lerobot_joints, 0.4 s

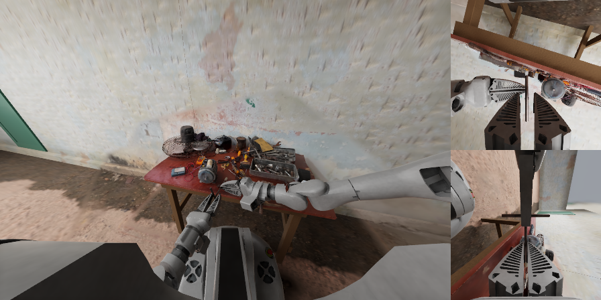R joints -1 -64 -128 -120 -28 -8 -15, 253 34 92, 50 80 -34, 12 32 94, 6. L joints 116 42 32 -117 146 28 -15, 189 73 88, 93 -36 0, 34 88 -34, 36. Base. Camera -244 23 561, 89 0 -46, 1 -100 0
{"right_j1.pos": -1.3, "right_j2.pos": -63.6, "right_j3.pos": -128.2, "right_j4.pos": -119.9, "right_j5.pos": -27.9, "right_j6.pos": -8.4, "right_j7.pos": -15.4, "right_grip.pos": 5, "left_j1.pos": 115.8, "left_j2.pos": 41.9, "left_j3.pos": 31.6, "left_j4.pos": -117.3, "left_j5.pos": 146.4, "left_j6.pos": 28.3, "left_j7.pos": -14.6, "left_grip.pos": 30, "forward.pos": 0.0, "left.pos": 0.0, "turn_left.pos": 0.0}

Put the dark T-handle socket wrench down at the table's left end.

{"right_j1.pos": -1.3, "right_j2.pos": -63.6, "right_j3.pos": -128.2, "right_j4.pos": -119.9, "right_j5.pos": -27.9, "right_j6.pos": -8.4, "right_j7.pos": -15.4, "right_grip.pos": 0, "left_j1.pos": 115.8, "left_j2.pos": 41.9, "left_j3.pos": 31.6, "left_j4.pos": -117.3, "left_j5.pos": 146.4, "left_j6.pos": 28.3, "left_j7.pos": -14.6, "left_grip.pos": 0, "forward.pos": 0.1, "left.pos": 0.1, "turn_left.pos": 0.0}
